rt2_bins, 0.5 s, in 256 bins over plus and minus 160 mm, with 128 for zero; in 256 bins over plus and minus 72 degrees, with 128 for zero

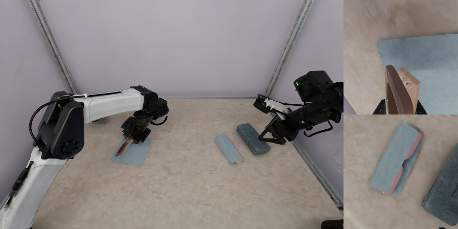R 296 -316 172, 35 37 -86, 71 -70 -1, 59. L 367 178 60, 14 46 -88, -34 -81 -48, 28. Camera -87 3 579, 76 0 -64, 0 -100 0

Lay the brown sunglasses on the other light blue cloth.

0 128 128 128 128 128 128 95 139 143 107 134 126 135 193
